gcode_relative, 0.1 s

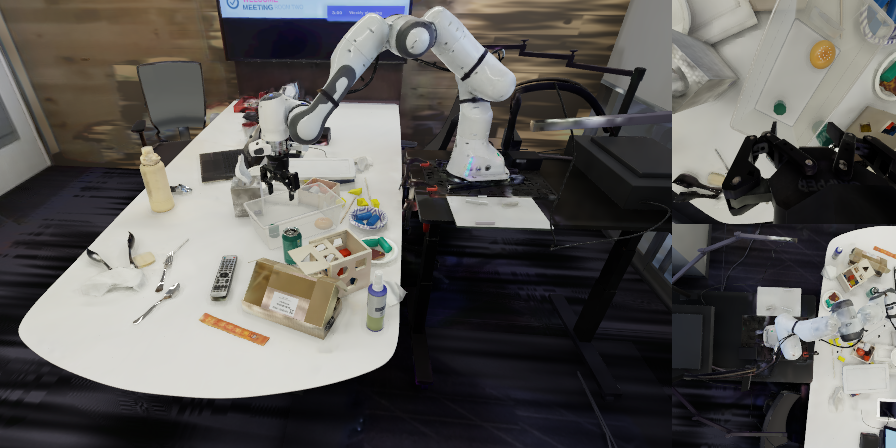R 670 204 171, -2 1 -100, -89 46 2, 86. Camera 416 1377 838, 5 -83 -55, -100 -5 0

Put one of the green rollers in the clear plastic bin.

G91 G1 X-26.3 Y4.8 Z5.3 A-0.7 B0.4 C-2.0 S86.0
